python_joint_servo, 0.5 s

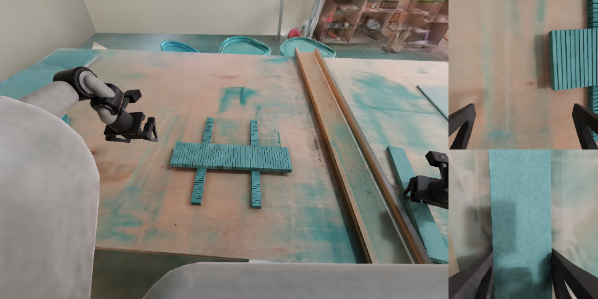R joints -40 74 -66 -76 93 23 4, 424 -507 24, 39 -11 -92, -27 -96 0, 50. L joints -35 54 -27 -89 78 66 6, 550 307 130, 32 -21 -92, -13 -97 18, 90. Torso joints 678. Base. Camera 66 58 585, 70 0 -72, 1 -100 1
right.servo_j([-0.705, 1.284, -1.145, -1.323, 1.630, 0.404, 0.071])
right.gripper.move(0.050)
left.servo_j([-0.619, 0.945, -0.463, -1.559, 1.369, 1.152, 0.100])
left.gripper.move(0.090)
torso.move(0.678)
base.move(0.000, 0.000, 0.000)

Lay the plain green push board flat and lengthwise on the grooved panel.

right.servo_j([-0.830, 1.392, -1.166, -1.434, 1.678, 0.492, 0.097])
right.gripper.move(0.008)
